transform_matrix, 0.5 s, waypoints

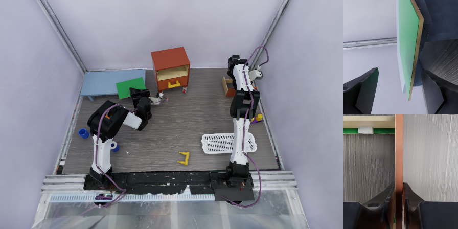R 514 -444 57, 4 -67 -74, -100 -6 0, 8. L 466 198 105, 95 29 -14, -13 -4 -99, 62. Camera -164 -24 929, 51 0 -86, -1 -100 -1
right matrix: 0.042 -0.998 0.038 0.514 -0.743 -0.057 -0.667 -0.444 0.668 0.000 -0.744 0.057; gripper: 0.008
left matrix: 0.290 -0.133 0.948 0.466 -0.957 -0.035 0.288 0.198 -0.005 -0.991 -0.137 0.105; gripper: 0.062

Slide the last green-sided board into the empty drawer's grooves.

right gripper: 0.000
left matrix: 0.290 -0.135 0.948 0.466 -0.957 -0.033 0.288 0.198 -0.007 -0.990 -0.138 0.104; gripper: 0.021
